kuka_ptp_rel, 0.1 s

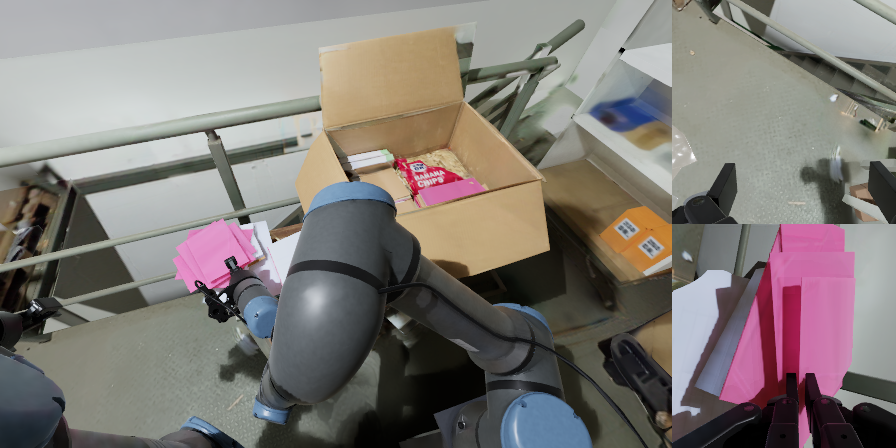R joints -28 -140 -114 33 56 -64, 563 154 68, 79 28 -55, 51 18 84, 7. L joints -41 -92 -135 -18 79 11, 458 542 191, 42 18 -89, 55 -83 9, 88. Camera 69 0 842, 58 -18 -80, -29 -96 0

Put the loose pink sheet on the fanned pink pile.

R: PTP_REL {A1 0.31, A2 0.46, A3 -0.77, A4 0.14, A5 -0.25, A6 0.23}
R: GRIP(21.8)
